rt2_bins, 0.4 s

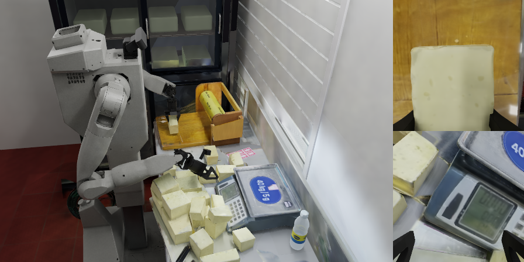R 437 -237 134, 76 3 -64, 34 -87 36, 89. L 296 339 91, 0 -26 -97, -100 0 0, 50. Camera 167 -1532 1306, 12 82 -56, 99 -15 0

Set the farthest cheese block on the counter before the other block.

0 128 128 128 128 128 128 2 128 128 129 128 127 127 228
